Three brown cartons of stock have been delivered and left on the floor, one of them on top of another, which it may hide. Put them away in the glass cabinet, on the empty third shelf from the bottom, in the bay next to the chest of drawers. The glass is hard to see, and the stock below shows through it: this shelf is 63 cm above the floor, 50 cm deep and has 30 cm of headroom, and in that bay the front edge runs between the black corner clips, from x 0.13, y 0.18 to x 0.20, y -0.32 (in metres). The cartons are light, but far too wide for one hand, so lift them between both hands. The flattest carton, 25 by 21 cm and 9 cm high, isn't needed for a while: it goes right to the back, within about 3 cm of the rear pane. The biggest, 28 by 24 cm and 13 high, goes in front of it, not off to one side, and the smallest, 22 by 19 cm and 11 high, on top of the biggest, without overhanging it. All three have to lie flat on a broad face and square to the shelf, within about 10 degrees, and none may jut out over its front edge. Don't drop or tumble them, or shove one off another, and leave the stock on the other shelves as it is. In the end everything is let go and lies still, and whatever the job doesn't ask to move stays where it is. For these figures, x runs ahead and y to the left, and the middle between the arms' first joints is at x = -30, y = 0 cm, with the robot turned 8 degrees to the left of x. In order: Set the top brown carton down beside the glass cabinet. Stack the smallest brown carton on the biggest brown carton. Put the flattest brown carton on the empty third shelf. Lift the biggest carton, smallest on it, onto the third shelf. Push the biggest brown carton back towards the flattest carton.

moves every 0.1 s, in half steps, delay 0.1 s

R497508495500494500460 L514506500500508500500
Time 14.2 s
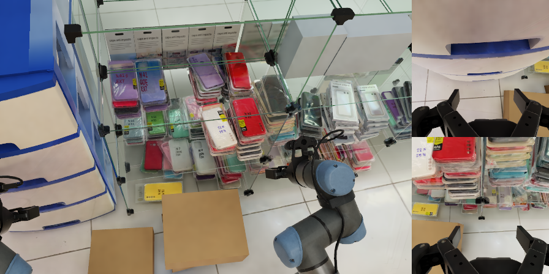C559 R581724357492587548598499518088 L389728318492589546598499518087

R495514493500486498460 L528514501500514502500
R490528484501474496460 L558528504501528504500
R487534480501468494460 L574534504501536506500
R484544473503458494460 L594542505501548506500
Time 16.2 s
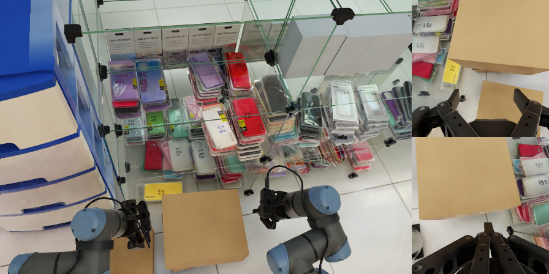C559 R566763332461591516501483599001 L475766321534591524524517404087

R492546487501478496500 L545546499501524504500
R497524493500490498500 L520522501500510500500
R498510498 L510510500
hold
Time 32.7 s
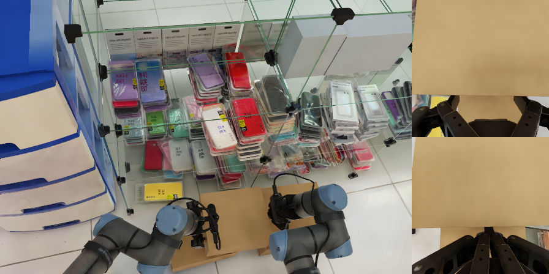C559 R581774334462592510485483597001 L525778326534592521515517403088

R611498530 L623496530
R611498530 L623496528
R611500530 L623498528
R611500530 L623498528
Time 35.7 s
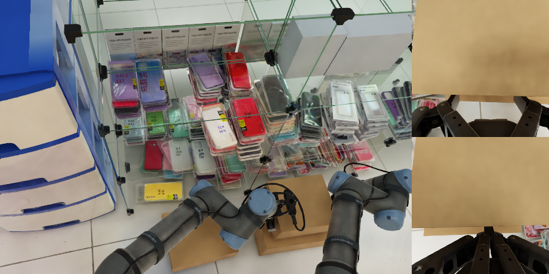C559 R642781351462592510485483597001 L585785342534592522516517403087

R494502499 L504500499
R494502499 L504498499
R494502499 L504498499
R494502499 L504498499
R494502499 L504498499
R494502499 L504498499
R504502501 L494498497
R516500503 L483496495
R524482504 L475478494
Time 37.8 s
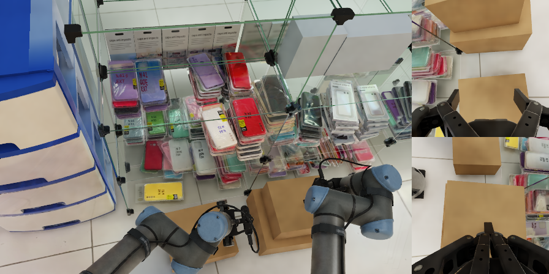C559 R608758341463592510481482597001 L543778328529590531518527405087

R364516463505496497500 L367510456514496502500
R370538462505496497500 L367514456514496502500
R374552463505496497500 L365522456513496504500
R390580468504496499500 L373536459513496504500
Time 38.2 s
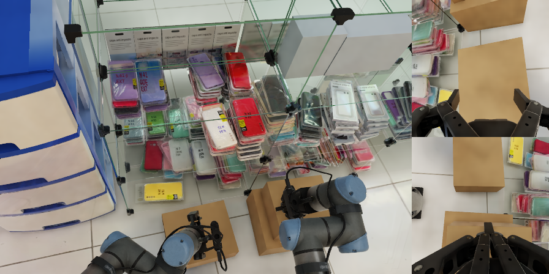C559 R583762334465593512479480596001 L519781319527588539520535408087

R404594470 L383546462513496504500
R425616473504496499500 L400562467513496504500
R437624477505498497500 L412570471512496504500
R456622485 L431572476510496504500
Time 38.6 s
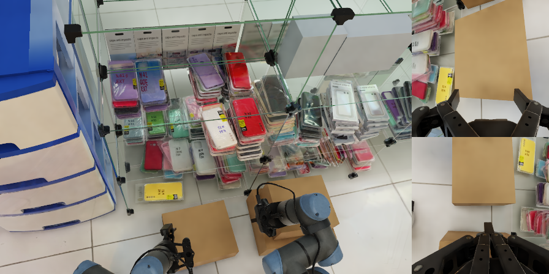C559 R567780329465593513477478595001 L498790312523585547521543412087

R466610486502498498500 L444566483508496501500
R481586491 L463552488
R487566492 L473540493
R494534497 L488520496
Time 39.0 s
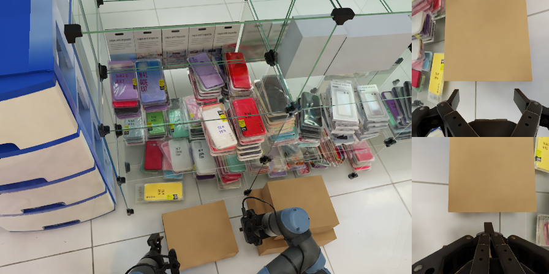C559 R561798327466593514475476594001 L489802309521583551522547414087

R498516498 L496508499
hold
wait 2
R500516498500500498500 L500514502502500500500
R502530498503500496500 L499530504
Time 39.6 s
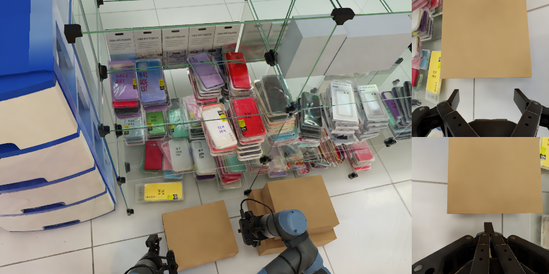C559 R560801327466593514475476594001 L488804309521583551522547414087

R498552498 L502554502
R494562497 L508564503
R490564496 L510564502
R488554496 L510556502
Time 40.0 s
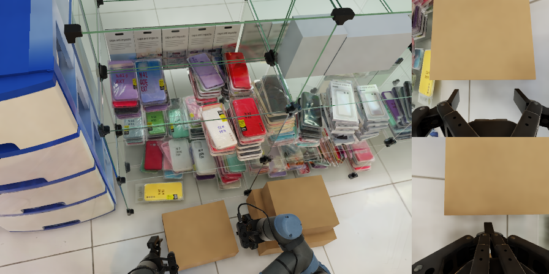C559 R560810326467593516475476594001 L489813310521583552522548415087

R485536495 L514536502
R483522495 L518522503
R483508495 L519506505
R485504495 L515502505
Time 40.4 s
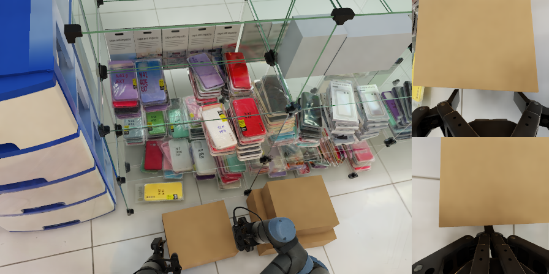C559 R557816326467593515475476594001 L491819310521583551522547415087

R490500496 L510500504
R494500497 L506500501
R496500497
R496500497
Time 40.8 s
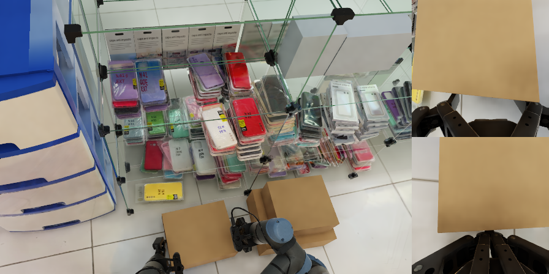C559 R556817325468593516475476594001 L492819310521583552522547415088

R496500497
R496498497
R496498497
R496498497
R496498497
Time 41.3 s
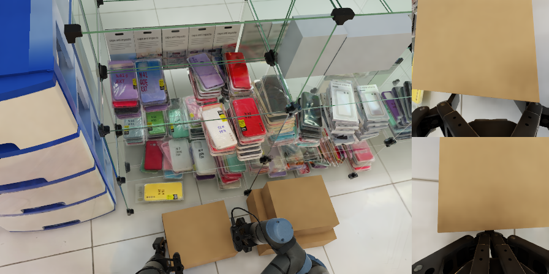C559 R556817325468593516475476594001 L492819310521583552522547415088

R496494497 L504494501
R494490497 L504490501
R494470499 L504470501
R494452501 L506452503
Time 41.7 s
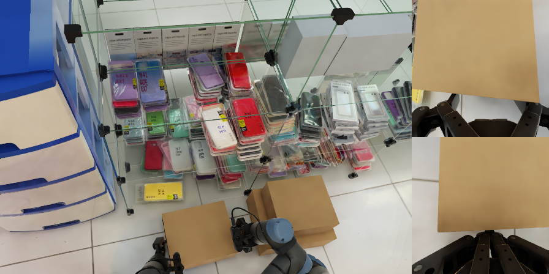C559 R556816325468594515475476594001 L492819310521583551522547415087

R494424501 L505422505502502500500
R492408499 L505406505
R492386499500502502500 L505384507502504498500
R492378497 L505378507
